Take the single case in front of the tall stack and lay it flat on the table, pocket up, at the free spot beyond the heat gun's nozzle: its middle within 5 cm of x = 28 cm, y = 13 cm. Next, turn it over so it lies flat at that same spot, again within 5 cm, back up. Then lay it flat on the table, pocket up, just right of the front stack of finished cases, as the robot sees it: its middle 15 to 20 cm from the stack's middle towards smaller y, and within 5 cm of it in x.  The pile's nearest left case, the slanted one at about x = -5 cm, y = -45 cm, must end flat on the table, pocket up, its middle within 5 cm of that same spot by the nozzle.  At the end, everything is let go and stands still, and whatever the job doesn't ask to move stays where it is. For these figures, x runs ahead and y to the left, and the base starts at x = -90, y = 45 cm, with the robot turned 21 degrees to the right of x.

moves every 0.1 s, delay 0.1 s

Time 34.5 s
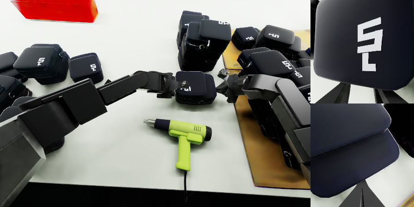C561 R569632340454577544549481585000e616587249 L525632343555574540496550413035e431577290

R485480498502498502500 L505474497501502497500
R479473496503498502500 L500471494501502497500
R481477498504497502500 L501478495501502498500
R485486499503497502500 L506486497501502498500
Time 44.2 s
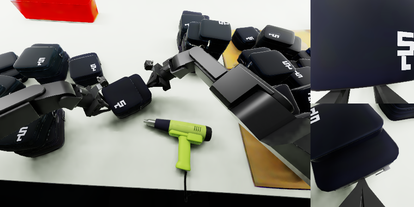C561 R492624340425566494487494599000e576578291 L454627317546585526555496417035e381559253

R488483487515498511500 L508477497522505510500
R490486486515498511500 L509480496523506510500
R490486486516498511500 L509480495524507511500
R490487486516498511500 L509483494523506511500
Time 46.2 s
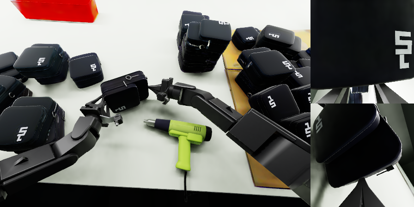C561 R493622338408515535511423563000e591593269 L452621321515521597513596477035e386573241

R514497504488499494500 L488503485480503493500
R511489509486501492500 L489493490475503491500
R510489512482502490500 L489491498471501490500
R510488514480502489500 L492484504470502488500
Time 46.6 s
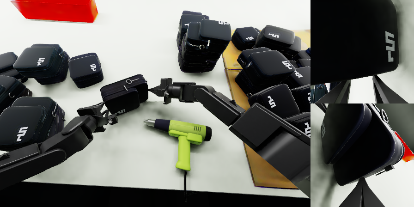C561 R493624335409532525501439580000e591590272 L452626316523551583528578444035e381566242

R509488518479503489500 L489484506468501487500
R505489519478504490500 L483486509469500489495
R505495518477504488500 L479492512468499489495
R504497516477504490500 L475498515469498490500
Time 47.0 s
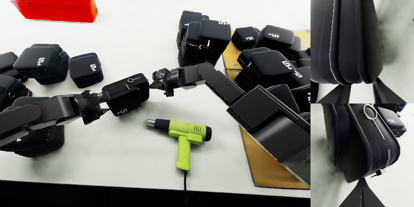C561 R494622336417555510492470595000e587585281 L455622314544578545539528412032e378555249

R503496516478504491500 L472502517471497492500
R506500515481504491500 L477506515474496494500
R509502516483505492500 L481510512477497495500
R509502512490504496500 L484513503486498499500
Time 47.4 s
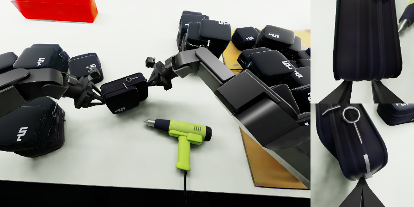C561 R493620337425566492490500599000e578581288 L453618318560579511539483410030e380552257

R508502510497504498500 L482514503496497505500
R509503507499503499500 L486510495498499505500
R507500506499503500500 L488509494498500504500
R509502507499503499500 L488509494498500504500
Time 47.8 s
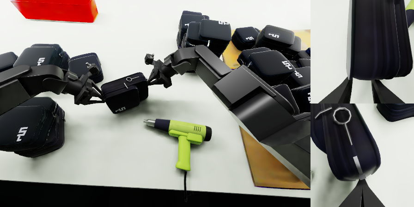C561 R493620339427567489491506599000e576579290 L452619320562578507540476412030e381553260

R508500506499503500500 L487509495498500505500
R507500505 L488506497499499504500
R505500504 L492502498
R503500502 L493501498
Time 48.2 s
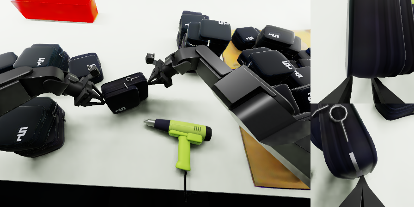C561 R494621340426567490492506600000e576579290 L451621319560580506541476412030e381553260

R504500502 L494501498
R503499501 L497501499
R502499501
R502499501
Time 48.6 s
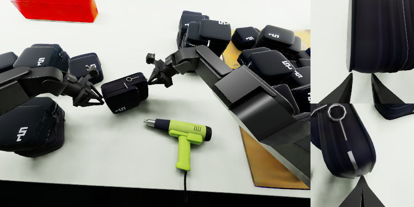C561 R494621340426567490493507600000e576579290 L449621319559580506541476412030e381552259

R503499501
R502500501
hold
hold
hold
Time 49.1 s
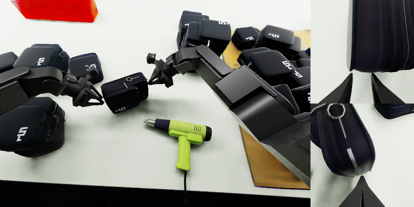C561 R495621340426567490493507600000e577579290 L449621319559580506541476412030e381552259

R494502498 L503502502
R489504496 L507505505
R485504493 L512504506
R482503490 L518501506
R481502488 L521498505500503498500
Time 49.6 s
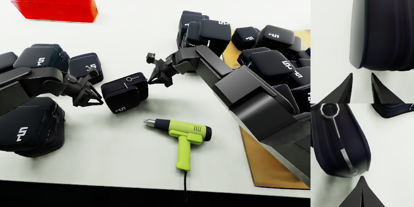C561 R494621341427567493495506600000e576579290 L448623320557582507543477413030e381553260

R484501488 L518496505500502497500
R488500491 L514496506
R487499491 L513496505
R486495491 L514493505
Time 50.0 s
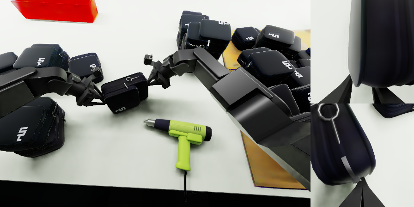C561 R492623340427568492496507600000e575580290 L451624321557582506543477413030e383554261

R486492491 L514490505
R486487490503498503500 L514484504507502500500
R487483491506498504500 L515480503512502502500
R489480490509497506500 L517475497516504503500
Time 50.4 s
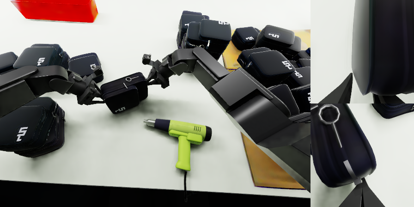C561 R491621340428569494497505600000e575581289 L451623322554584510545482412030e382553261

R490480491510497506500 L517472497519504504500
R489483490511497507500 L519477493520504504500
R490487491512497507500 L520481492522504504500
R491491489512496507500 L521485491522505505500
